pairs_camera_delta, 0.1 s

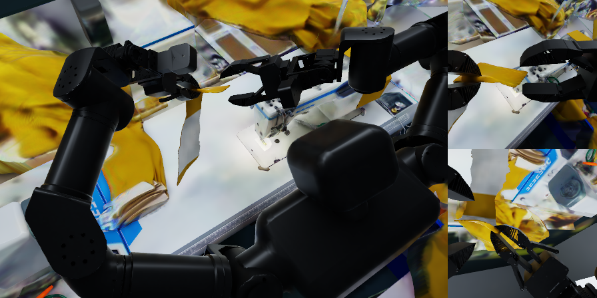R 8 -151 843, -90 13 43, -35 -80 -49, 57. L -76 -143 847, 52 11 85, 1 99 -13, 9. Camera 1053, 0 -53 -85

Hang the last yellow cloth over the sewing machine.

R: position x=-7 y=+0 z=+5 rotation rx=-0.2 ry=+0.0 rz=-0.1 grip=-1 | L: position x=+0 y=+0 z=+0 rotation rx=+0.0 ry=+0.0 rz=+0.1 grip=-9
